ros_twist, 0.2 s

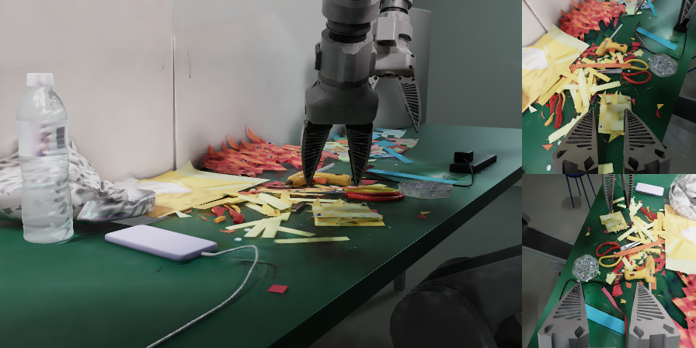R 426 -108 119, -10 36 -93, 97 25 0, 119. L 385 200 70, 26 -37 -89, -82 -57 0, 66. Camera -28 1022 239, 55 -82 -18, -83 -55 0

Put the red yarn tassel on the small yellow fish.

right_twist: {linear: {x: 0.000, y: 0.000, z: 0.000}, angular: {x: 0.00, y: 0.00, z: 0.00}}
right_gripper: {position: 0.120}
left_twist: {linear: {x: 0.028, y: 0.012, z: 0.014}, angular: {x: 0.03, y: -0.03, z: 0.02}}
left_gripper: {position: 0.067}
